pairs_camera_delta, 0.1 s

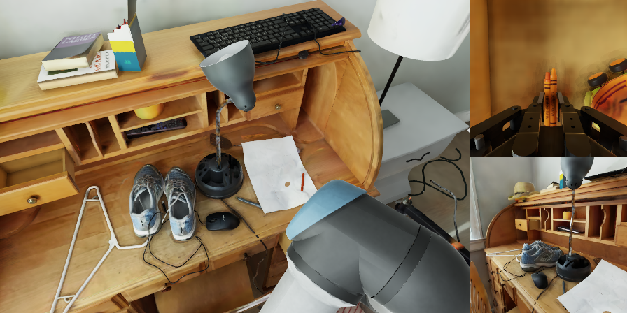R 298 331 1024, -7 50 86, 93 -27 23, 15. Camera 876, 1 -65 -76

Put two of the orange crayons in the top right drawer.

position x=+4 y=+6 z=+12 rotation rx=-0.1 ry=-0.6 rz=+0.2 grip=-12
